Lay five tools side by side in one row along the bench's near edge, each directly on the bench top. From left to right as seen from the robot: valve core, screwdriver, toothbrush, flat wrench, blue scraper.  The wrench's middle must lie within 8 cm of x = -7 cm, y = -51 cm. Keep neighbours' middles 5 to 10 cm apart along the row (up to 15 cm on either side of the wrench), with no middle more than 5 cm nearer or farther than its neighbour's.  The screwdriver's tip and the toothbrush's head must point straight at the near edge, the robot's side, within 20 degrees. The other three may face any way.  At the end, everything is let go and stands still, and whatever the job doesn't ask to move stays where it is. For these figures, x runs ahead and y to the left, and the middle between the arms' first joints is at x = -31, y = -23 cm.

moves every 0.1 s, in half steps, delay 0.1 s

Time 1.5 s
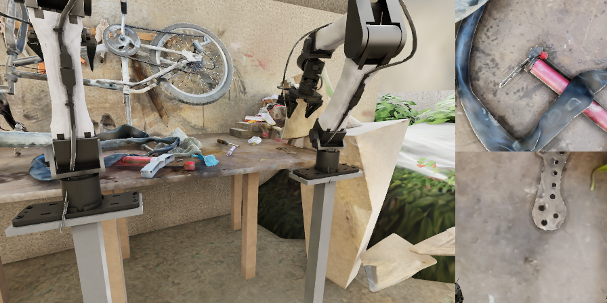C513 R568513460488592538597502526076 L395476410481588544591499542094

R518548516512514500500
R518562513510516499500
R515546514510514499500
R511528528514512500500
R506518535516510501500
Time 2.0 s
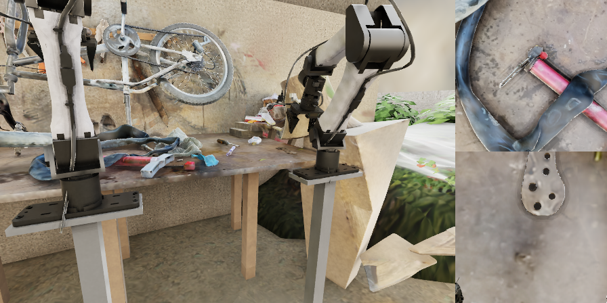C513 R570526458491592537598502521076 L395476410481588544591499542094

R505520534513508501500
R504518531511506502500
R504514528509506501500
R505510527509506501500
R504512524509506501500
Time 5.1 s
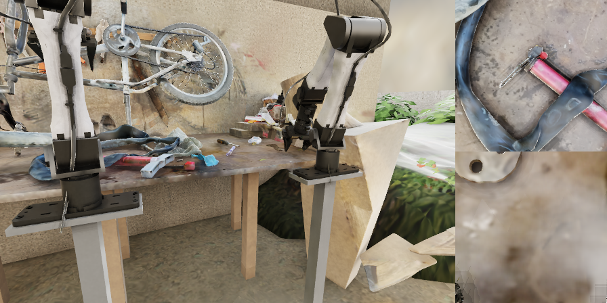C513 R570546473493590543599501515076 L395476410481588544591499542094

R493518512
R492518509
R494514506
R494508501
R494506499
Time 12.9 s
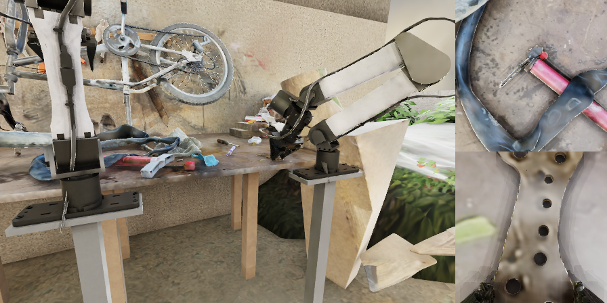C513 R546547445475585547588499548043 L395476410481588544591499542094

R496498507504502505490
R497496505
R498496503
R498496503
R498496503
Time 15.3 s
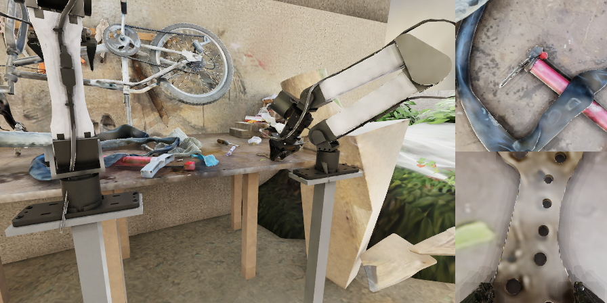C513 R546548446474583548588500547051 L395476410481588544591499542094

R502440489497502501500
R489420503484514499480
R476420516471524498480
R466452528458528492490
R461482532453530492500
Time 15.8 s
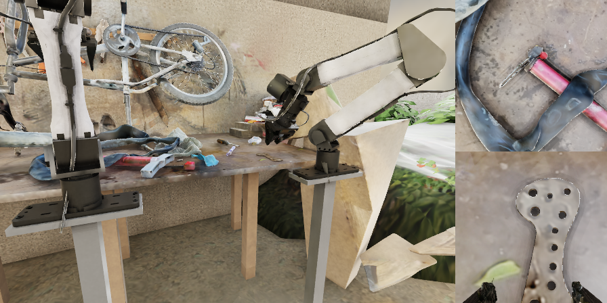C513 R540533450473583548590504543041 L395476410481588544591499542094

R468496520460526496500
R463498522463526498500
R457494527463528498500
R461498525466526498500
R460498527464528497500
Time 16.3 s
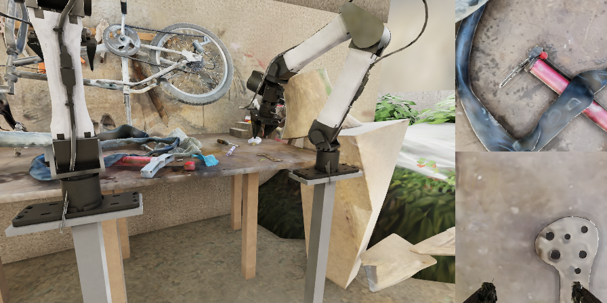C513 R530530461483592534596508527041 L395476410481588544591499542094

R462498526461530494500
R467500522462528493500
R466502521461530490500
R469504516458532488500
R475506510461530487500
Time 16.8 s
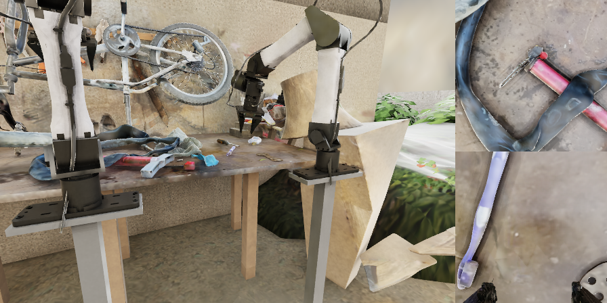C513 R518527472487596524599511511041 L395476410481588544591499542094

R478510509459530486500
R486512500458528483500
R485512502460528484500
R496516491463524484500
R507522481466520483500
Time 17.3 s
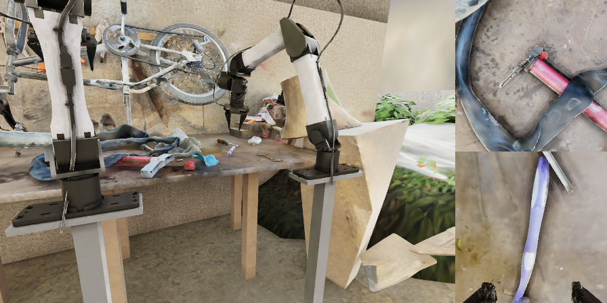C513 R508526483491599515599510496041 L395476410481588544591499542094

R510528476468516483500
R512530477472514485500
R512530477474512486500
R512528477475512487500
R510526480475510487500
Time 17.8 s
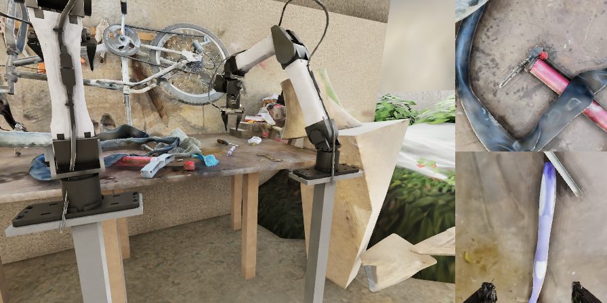C513 R505528485495599509599506489041 L395476410481588544591499542094

R510526480477510488500
R510526480475510487500
R516524475477510488500
R518522471477508488500
R523520467480508487500
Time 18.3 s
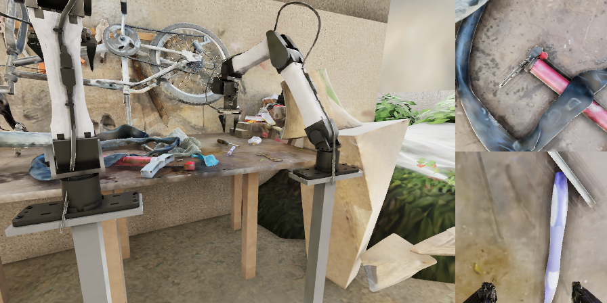C513 R503529488495600507599506486041 L395476410481588544591499542094

R520520468480506487500
R520520468480506487500
R520520468479506489500
R519518470483504489500
R518510476486504491500
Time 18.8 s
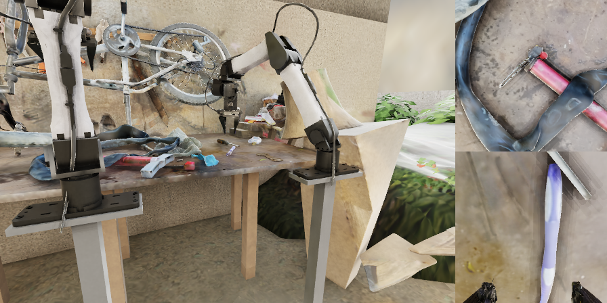C513 R504531486498600503599503484041 L395476410481588544591499542094

R513502482492502495500
R509502489493500496500
R505502496
hold
hold
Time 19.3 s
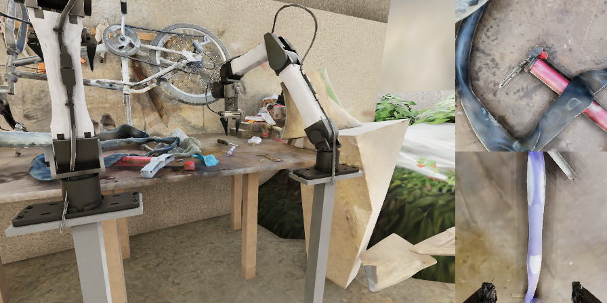C513 R506531484501600497598499483041 L395476410481588544591499542094

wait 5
R499526497502502501500
R500550493
R502566489502506501500
R497554493503506502500
R488542504507506507500
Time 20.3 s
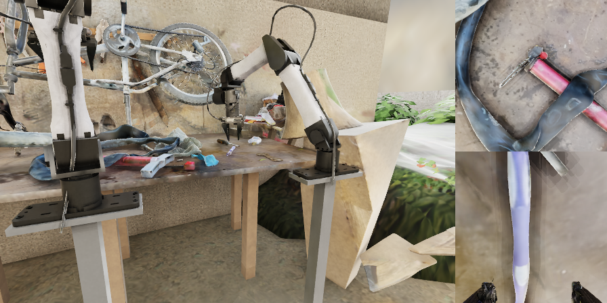C513 R508538481504600495598495482041 L395476410481588544591499542094

R483536508507504507500
R486538503506502506500
R488536500505502503500
R491538499
R492536497
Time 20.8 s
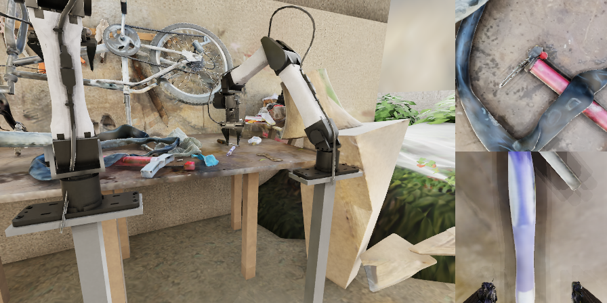C513 R507543482502600497598498481041 L395476410481588544591499542094

R494536499
R493536496
R493534496
R493528496
R495522497
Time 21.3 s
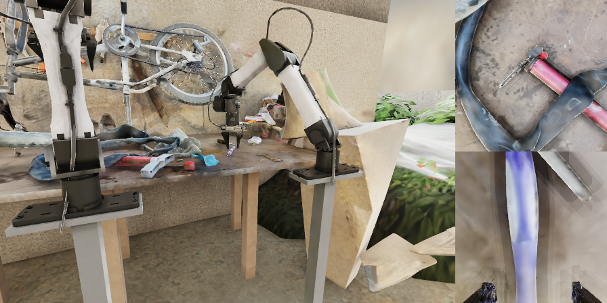C513 R507546483502600497598498480041 L395476410481588544591499542094

R495518497
R496518495
R496514495
R495508497
R495504497
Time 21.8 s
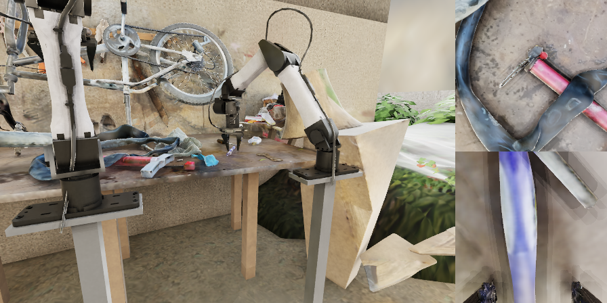C513 R507548482501600497598498479041 L395476410481588544591499542094

R495502497
R495502497
R496502495500500500479
R496502495500500500479
R498502496500500500469
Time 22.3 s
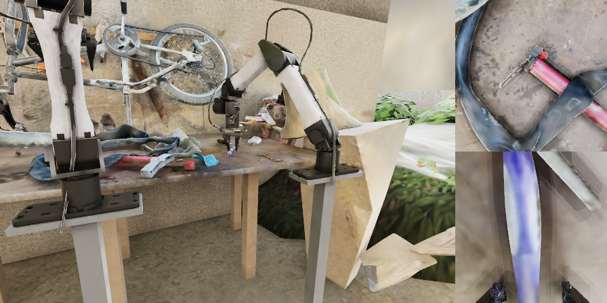C513 R506548483500600498598499479026 L395476410481588544591499542094

R500502496500500500480
R503502495498498499488
R503502495498498499488
R503502495498500499488
R499482478
R496462462
R498424458498484499490
R502386466498470499490
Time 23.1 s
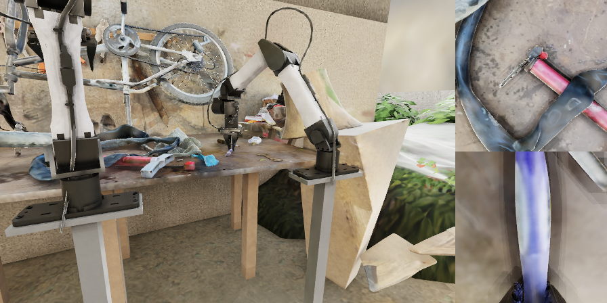C513 R505548480501600498598499479013 L395476410481588544591499542094

R521382459502462501490
R533386452504454505490
R536410450504460505490
R545448436500458500490
R548480431500456500490
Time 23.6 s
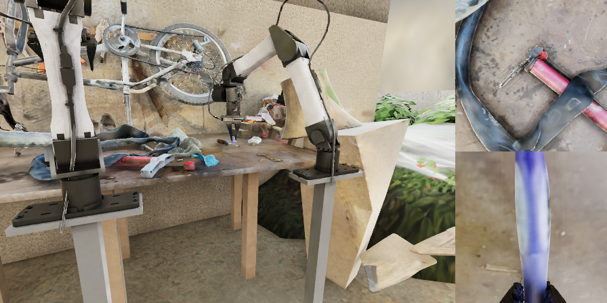C513 R508535471500600498600500499013 L395476410481588544591499542094

R546490434500458500490
R530500453506458506490
R509504475510458514490
R504514482510460514490
R497504493510468514490
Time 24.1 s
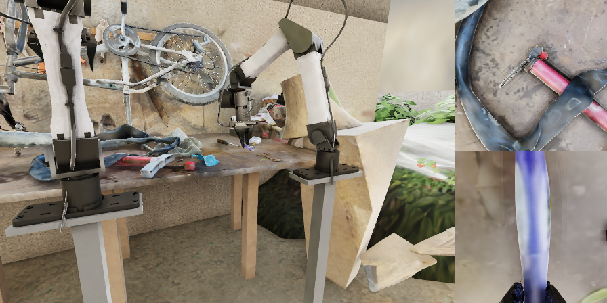C513 R519540457507599492598495522013 L395476410481588544591499542094

R486500508512476515490
R479498518512482515490
R481500519512484515490
R482498517510486514490
R486498515510488511490
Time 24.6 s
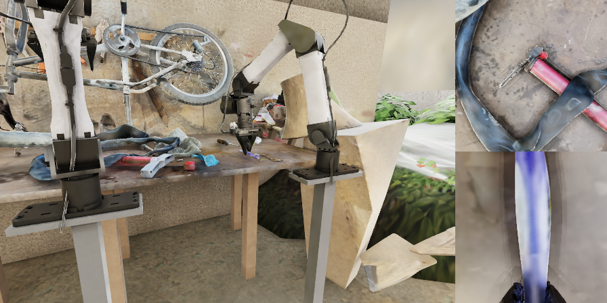C513 R520546455506600494595497532013 L395476410481588544591499542094

R483496515508488510490
R486498515508488510490
R486500515506488509490
R488500511505490508490
R489498510506492506490
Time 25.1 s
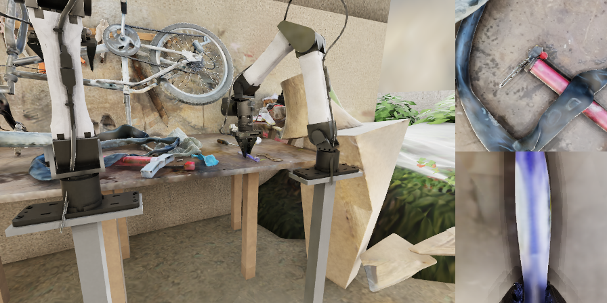C513 R519548455504600496594498535013 L395476410481588544591499542094

R492498509504492505490
R492498509504492505490
R492498509504492505490
R495498508504494505490
R495498508504494505490
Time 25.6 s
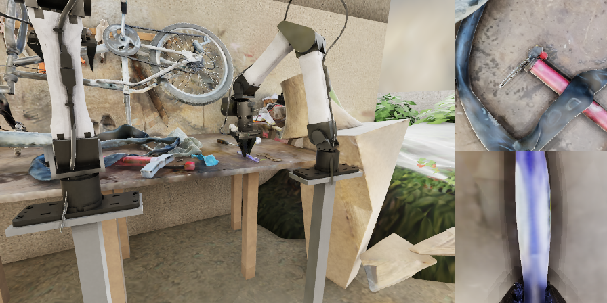C513 R519548456503600496593498536013 L395476410481588544591499542094

R495498508504494505490
R495498508502494504490
R495494508502494504519
R495492508502494504519
R494464510504494505516
R493434512502494504500
R485402538509490508520
R476372565516488512519
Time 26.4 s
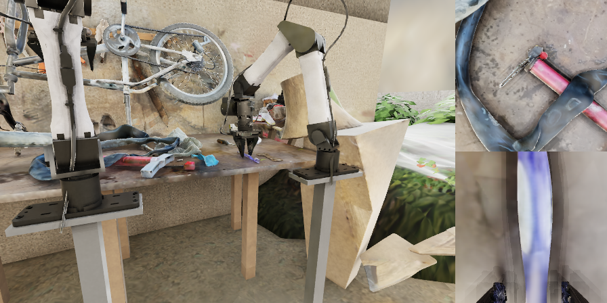C513 R518547456503600496593498537036 L395476410481588544591499542094

R473384585521486516510
R483408591520486513500
R492434592518486509500
R498454567514488504500
R492468573515488502500
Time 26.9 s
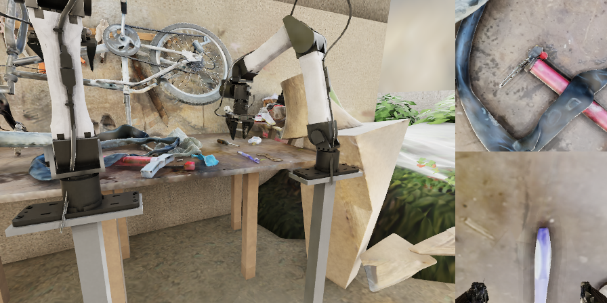C513 R512533470493600506591504542050 L395476410481588544591499542094

R489472581517486503500
R482468604520486506500
R487468589520490506500
R483466591522490507500
R480466596524488508500
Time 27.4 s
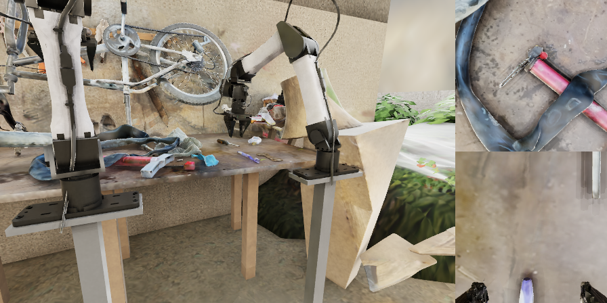C513 R510532481492599509588503547050 L395476410481588544591499542094

R472462617527488510500
R482464597524490510500
R480464599524490510500
R478464599527490510500
R471464610529490511500
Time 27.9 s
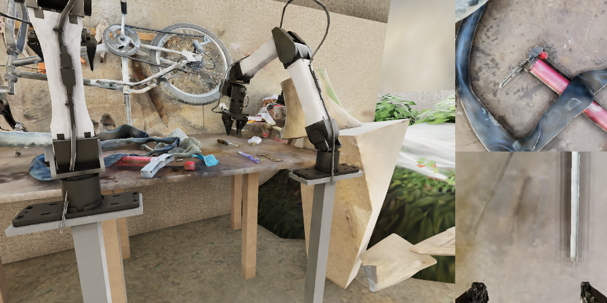C513 R506532493488598514586503551050 L395476410481588544591499542094

R478466599526490512500
R482470588522492509500
R483474579521494508500
R481476571521494508500
R483478565519494507500
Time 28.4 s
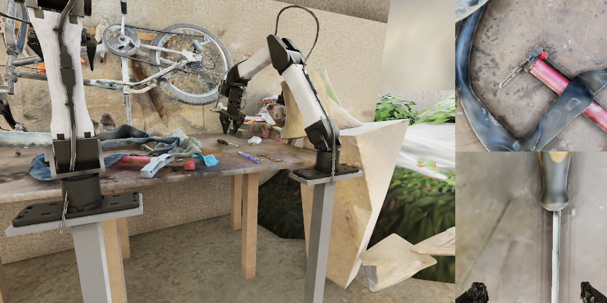C513 R503533504485597519584502554050 L395476410481588544591499542094

R487474563518496509500
R487470563518496509500
R489470562518498509500
R489470559518496509500
R489472559518496509500
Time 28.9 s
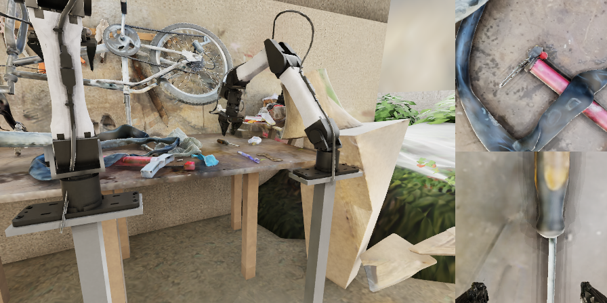C513 R502535508484597521583502555050 L395476410481588544591499542094

R490470553518498509500
R492468550518498509500
R493464545516498508500
R494466543516498508500
R495466542515498507500
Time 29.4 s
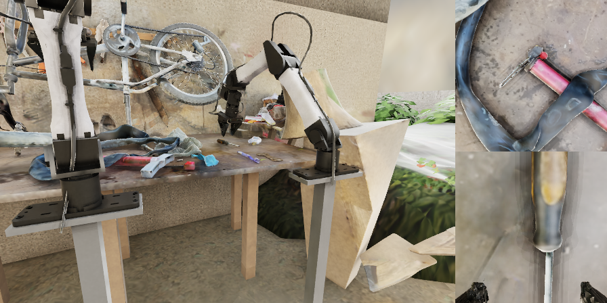C513 R501536509484596522583501556050 L395476410481588544591499542094

R495466542515498507500
R494470536513498506500
R497482524510500504500
R497494508
hold
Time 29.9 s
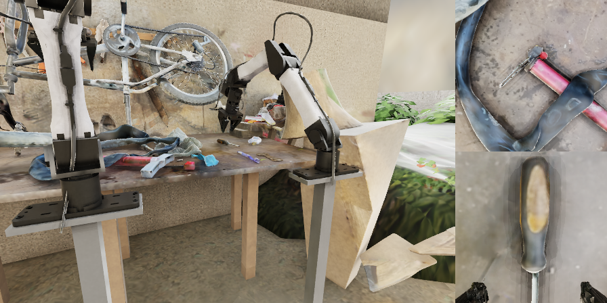C513 R500531515480594528583501556050 L395476410481588544591499542094

hold
hold
hold
R495526508
R491548518
R491562522498504499500
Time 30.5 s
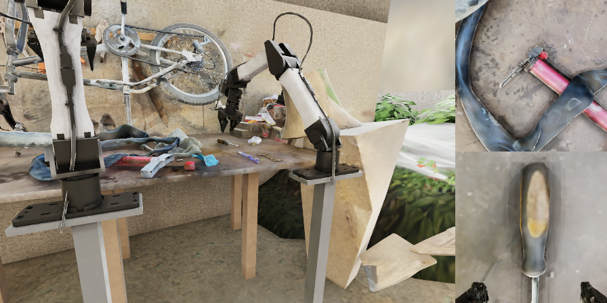C513 R500532515480594528582501557050 L395476410481588544591499542094

R493552519
R493534519
R493520519
R492518521505504503500
R494520517
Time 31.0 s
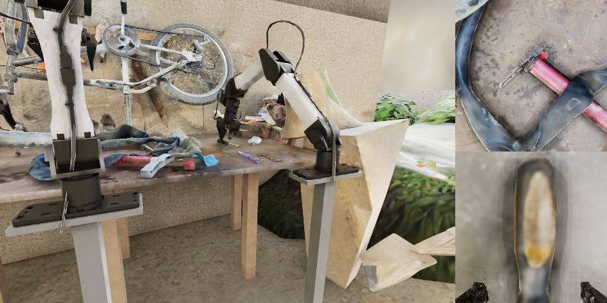C513 R498543518481595527582501557050 L395476410481588544591499542094

R495518516
R497518512
R498518511
R498520511
R498516511
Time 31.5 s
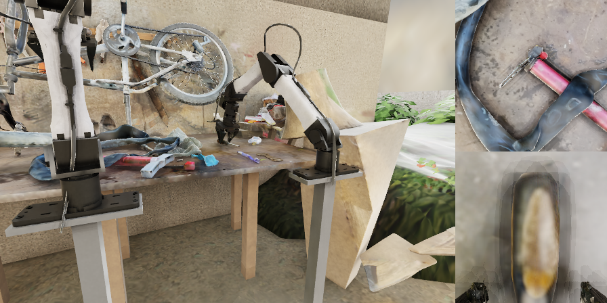C513 R497546519480594528582501557050 L395476410481588544591499542094

R499510509
R499502509
R500500507
R500500507
R501500506
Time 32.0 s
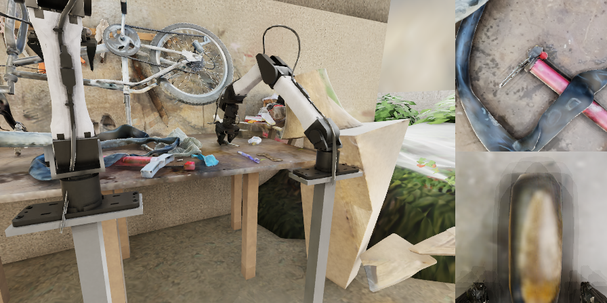C513 R497548520480594528582500557050 L395476410481588544591499542094

R501500506
R501500506
R502500504
R502500504
R503500502
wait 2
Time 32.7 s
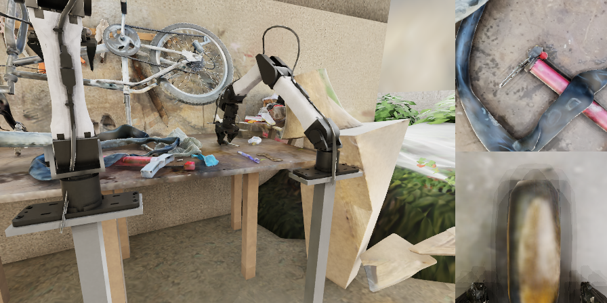C513 R497548520480594528583501556050 L395476410481588544591499542094

hold
hold
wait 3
R501500498498498499460
R501500498498498499460
R501500498498498499470
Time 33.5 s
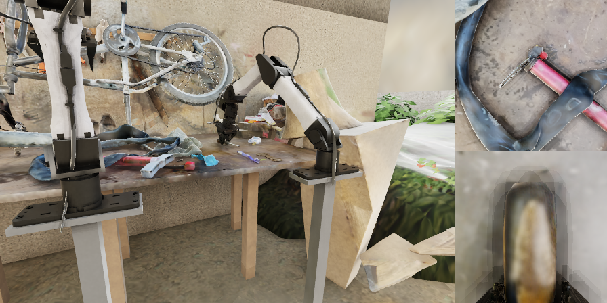C513 R497548521480594529583500555026 L395476410481588544591499542094

R502500497498498499480
R500502496498498499480
R500502496498498499480
R501472494
R503442492498502499490
R501414461498504499490
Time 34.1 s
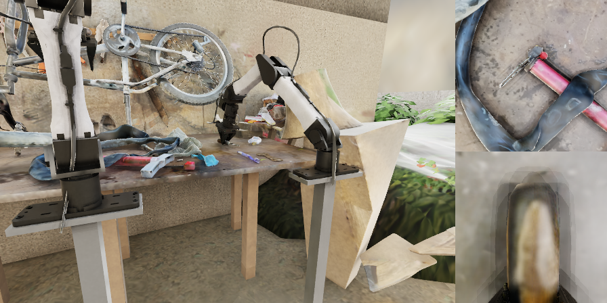C513 R497547521481594528583500555022 L395476410481588544591499542094

R503398428500508500490
R506412400500508500490
R500422387502508501490
R493442387502508504490
R495464421502508504490
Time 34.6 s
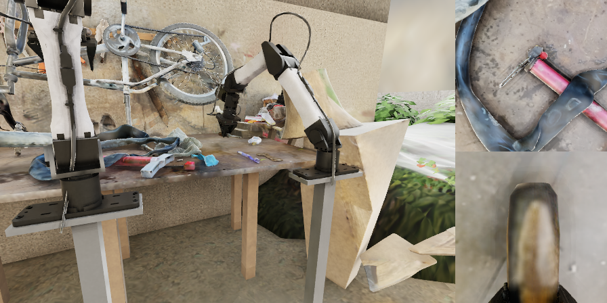C513 R498536509483595527585500553022 L395476410481588544591499542094

R498474428505510503490
R498474428508510505490
R498470413510510506490
R488460433512508510490
R484458438514508511490
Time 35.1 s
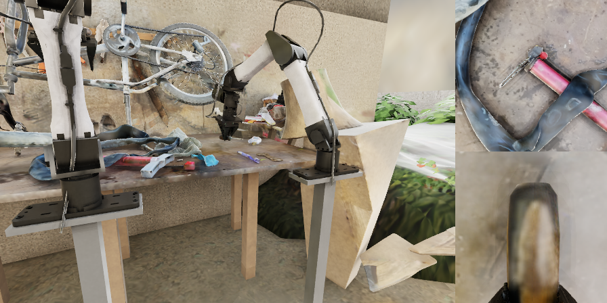C513 R499538492488596524587498550022 L395476410481588544591499542094

R490464437512512510490
R497474418511512509490
R494474435509508508490
R494474435511510509490
R497474434511512509490
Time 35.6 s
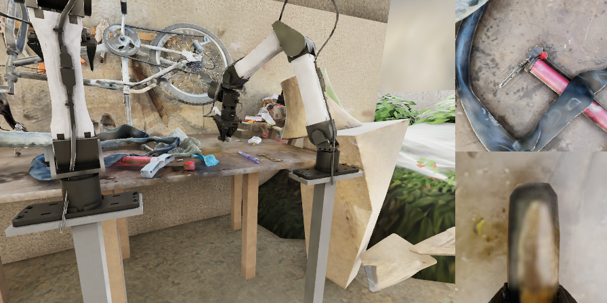C513 R498536478488596526588498548022 L395476410481588544591499542094

R503480417509512508490
R498478432508510510490
R499490438508510510490
R500504443509512508490
R505514439509512508490
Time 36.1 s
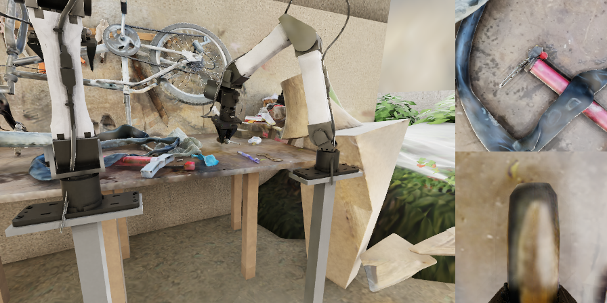C513 R498537465489596527589498545022 L395476410481588544591499542094

R500510443509510508490
R498506466510510511490
R496504488511510512490
R498506496510508511490
R498506496508506510490
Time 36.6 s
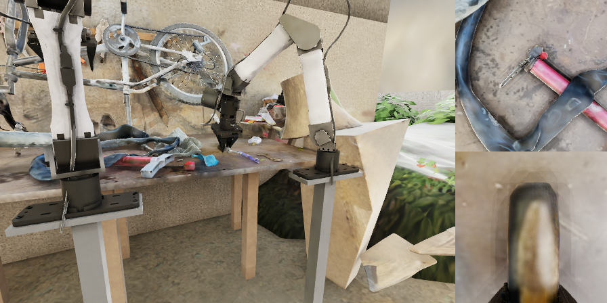C513 R499543456490595528591497541022 L395476410481588544591499542094

R499508494508504510490
R500510493507502507490
R501512491507502504490
R498512492507502504490
R501514491505502503490
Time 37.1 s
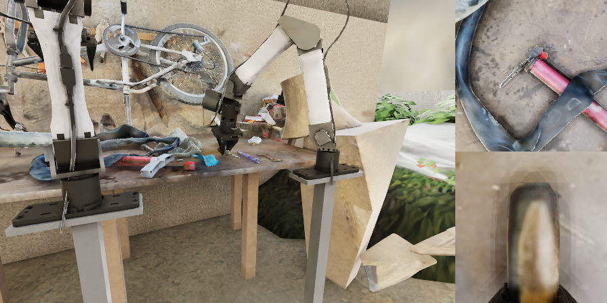C513 R498545456488595530592499540022 L395476410481588544591499542094

R505514492
R507512493
R505508492
R508508491
R508508491
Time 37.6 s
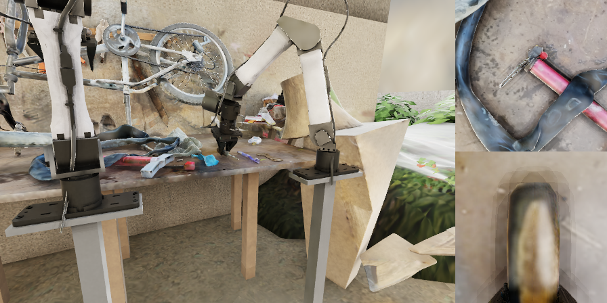C513 R498546456487594531592500539022 L395476410481588544591499542094

R507504493
hold
R497494501
R500494500
R500494500
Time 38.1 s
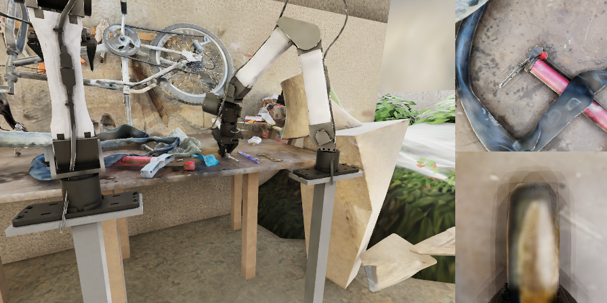C513 R499548455488594532592499539022 L395476410481588544591499542094

R500494500
R500494500
R500494500
R500494500
R500494500
R500496500
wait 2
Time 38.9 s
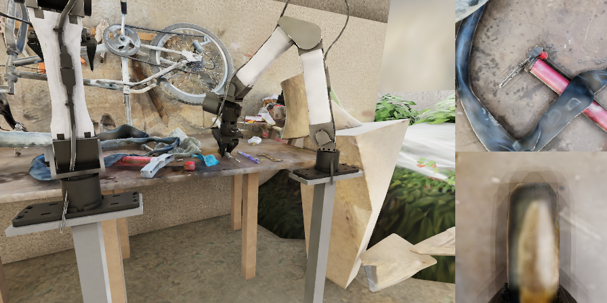C513 R498547455487594532592499539022 L395476410481588544591499542094

hold
R500500500500500500519
R500500500500500500519
R501470494500500500516
R506440487
R503412476493492500540
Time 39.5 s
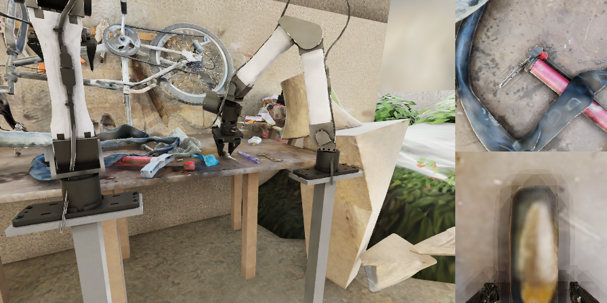C513 R499546455486594533592500539039 L395476410481588544591499542094

R500396467486484503540
R492402452478472505531
R491420435469460504511
R489446424467456503506
R484466424470458502500
